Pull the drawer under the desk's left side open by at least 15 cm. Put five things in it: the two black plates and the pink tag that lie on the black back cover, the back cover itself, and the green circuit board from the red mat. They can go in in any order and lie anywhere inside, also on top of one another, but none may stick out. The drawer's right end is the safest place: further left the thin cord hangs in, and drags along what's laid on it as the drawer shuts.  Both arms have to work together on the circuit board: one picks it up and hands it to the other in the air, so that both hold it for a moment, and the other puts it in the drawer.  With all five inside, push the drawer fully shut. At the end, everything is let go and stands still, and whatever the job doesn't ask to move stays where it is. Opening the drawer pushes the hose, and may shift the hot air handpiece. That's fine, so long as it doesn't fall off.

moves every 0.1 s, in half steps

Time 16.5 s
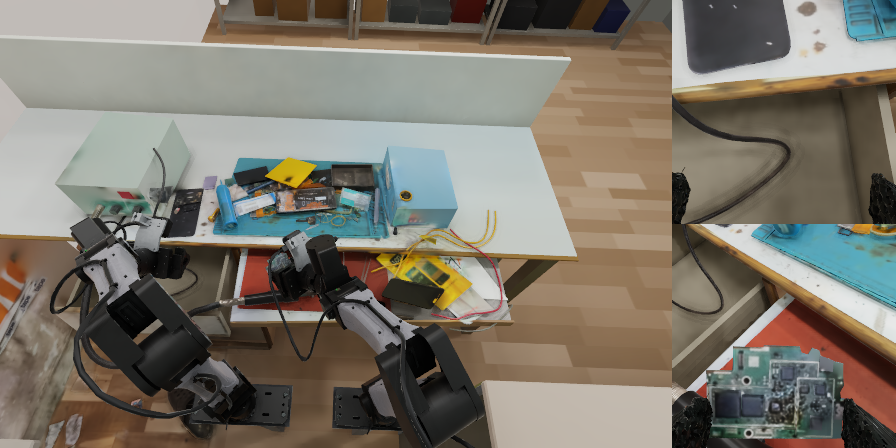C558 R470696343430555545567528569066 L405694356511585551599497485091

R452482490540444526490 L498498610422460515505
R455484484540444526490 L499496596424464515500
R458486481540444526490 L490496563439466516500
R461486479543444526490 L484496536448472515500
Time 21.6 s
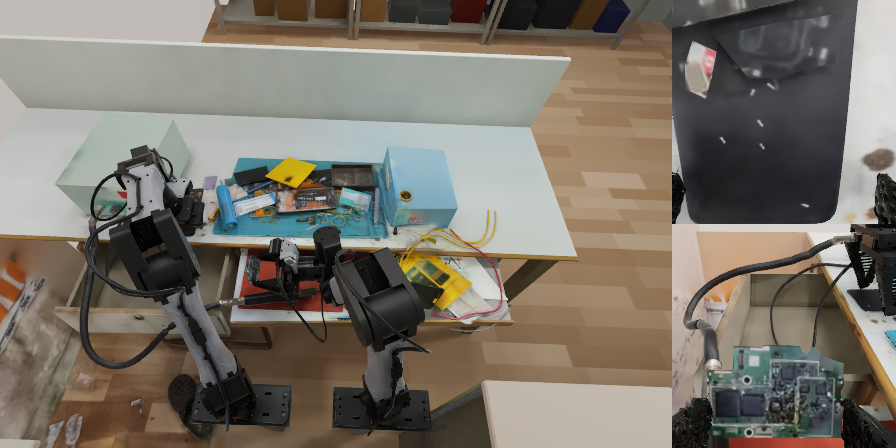C558 R455696341402518503504502600066 L402705379498599510600501502093

L493512490
L499506496
L503504494
L503504494
L503504494
L503504494
L503504494
L502504496
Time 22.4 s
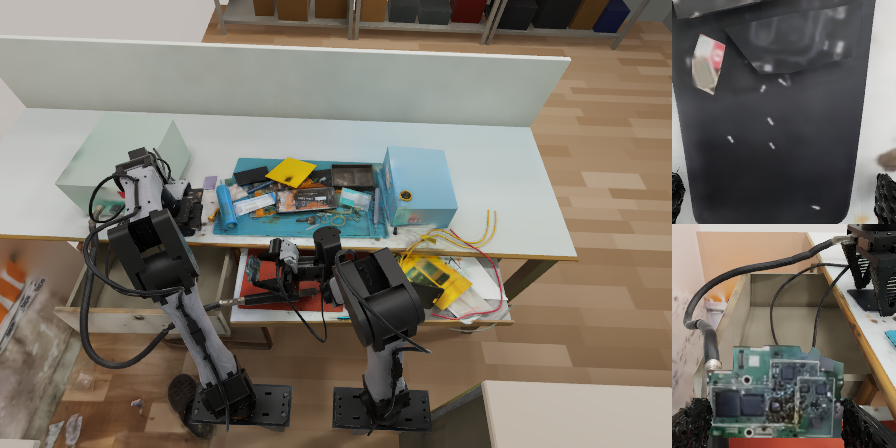C558 R455696341402518503504502600066 L401706379498599510600501502093

L502504496497500500467
L502504496497500500467
L500504497499500501483
L500504497499500501484
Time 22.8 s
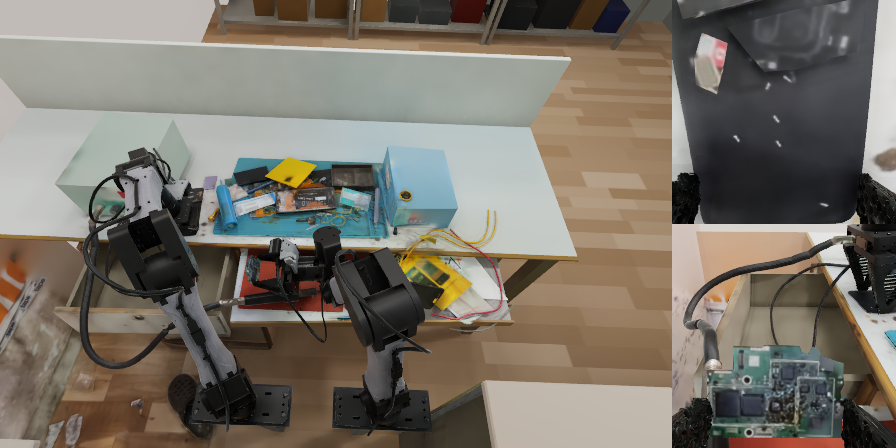C558 R455696341402518503504502600066 L402706379499599511600501502077

L500504497499500501484
L500504497497500500484
L502504496
L500502497
L500504497
L500504497
L500504497
L500502497
L500502497
L500504497
L502496493
L503490489
L505480473499498501490
L509472456
L510466428
L511458414497496500490
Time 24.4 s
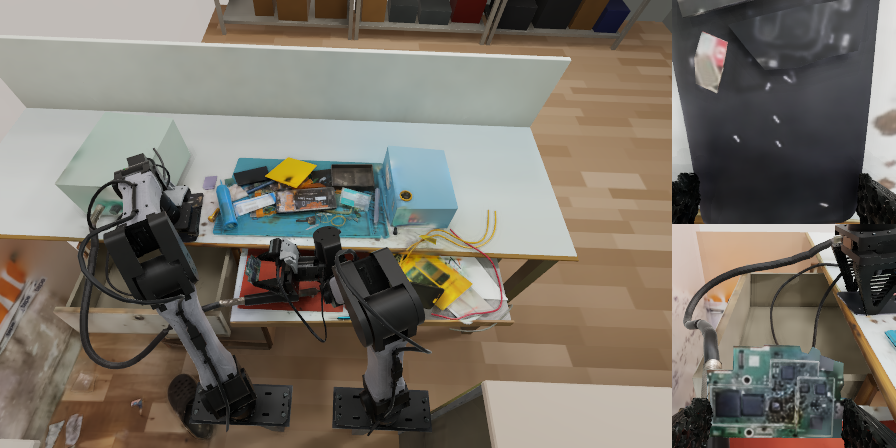C558 R455696341402518503504502600066 L403706372500600509600500503077

L507456401
L505452400
L504452401507504505490
L501450407511508506490
